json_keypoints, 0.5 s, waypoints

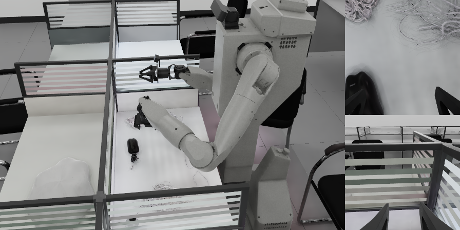R 497 -247 306, 100 -4 -4, -4 -100 -1, 36. L 479 -40 98, -6 -37 -93, -98 18 -1, 82. Camera 499 1588 1290, -8 -82 -56, -100 9 0
{"right": {"points": [377.6, -242.1, 310.3, 498.6, -219.6, 306.2, 496.1, -275.4, 305.9]}, "left": {"points": [486.3, 4.8, 208.7, 429.0, -30.7, 97.2, 529.1, -49.1, 98.0]}}

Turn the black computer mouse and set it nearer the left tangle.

{"right": {"points": [377.5, -242.2, 310.4, 498.6, -219.7, 306.1, 496.1, -275.2, 305.8]}, "left": {"points": [555.9, 85.7, 202.3, 509.9, 32.5, 92.2, 612.6, 43.2, 92.5]}}
